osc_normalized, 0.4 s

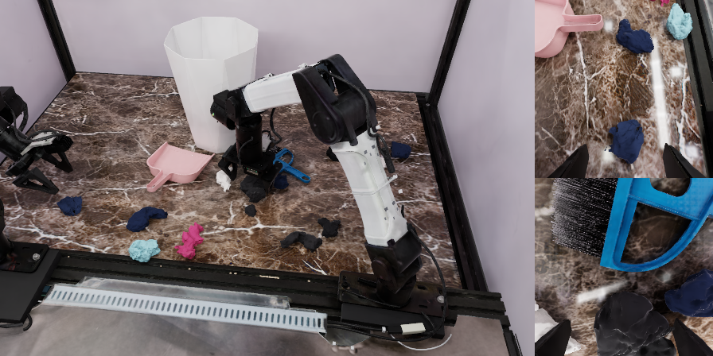R 276 -89 17, 4 0 -100, -33 -94 -1, 92. L 164 316 90, -1 -61 -79, -100 1 1, 64. Camera -486 -221 767, 72 9 -69, 12 -99 0

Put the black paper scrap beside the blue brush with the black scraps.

[-0.001, -0.001, -0.002, 0.003, 0.006, 0.000, -0.95, 0.000, 0.000, 0.000, 0.000, 0.000, 0.000, -0.34]
